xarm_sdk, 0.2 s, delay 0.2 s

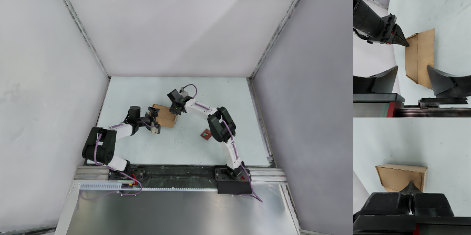R 397 45 67, 51 21 -84, -26 -89 -38, 0. L 343 140 90, 41 -79 -46, -57 17 -81, 88. Camera -179 2 985, 50 2 -87, 1 -100 -1
right.set_servo_cartesian([397.2, 44.9, 67.3, -155.8, -23.6, -26.2])
right.set_gripper_position(0)
left.set_servo_cartesian([343.2, 139.7, 89.9, -119.5, -22.3, -140.7])
left.set_gripper_position(850)

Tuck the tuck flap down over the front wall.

right.set_servo_cartesian([418.5, 42.7, 82.2, -152.7, -26.3, -29.5])
left.set_servo_cartesian([343.2, 139.5, 89.8, -119.6, -22.2, -140.6])
left.set_gripper_position(848)
